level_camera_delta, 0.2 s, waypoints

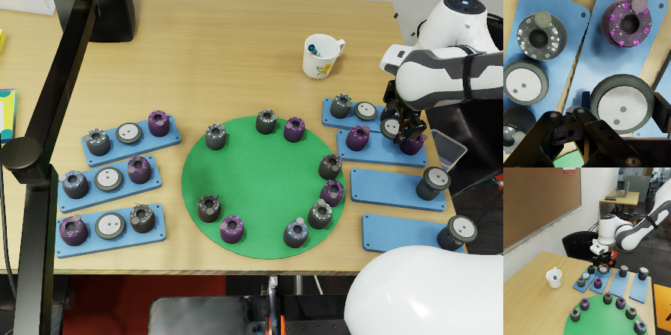R 398 784 622, 1 100 -1, 23 -1 -97, 61. Camera 877, 7 84 54, 100 -9 0

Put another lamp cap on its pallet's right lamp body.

R514501503500500500460
